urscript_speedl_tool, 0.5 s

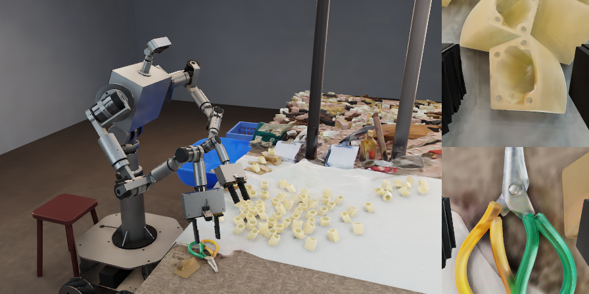R -47 775 1211, 12 94 -32, -94 0 -35, 65. L 90 824 1591, 37 73 -58, -69 -20 -70, 56. Camera 858, 0 34 94, 100 0 0

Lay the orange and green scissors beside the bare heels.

speedl(in_tool([-0.002, -0.005, 0.013, 0.00, 0.00, 0.00]), a=5) # right
rq_move(27) # right
speedl(in_tool([0.001, -0.006, 0.002, 0.01, 0.00, 0.00]), a=5) # left
rq_move(198) # left
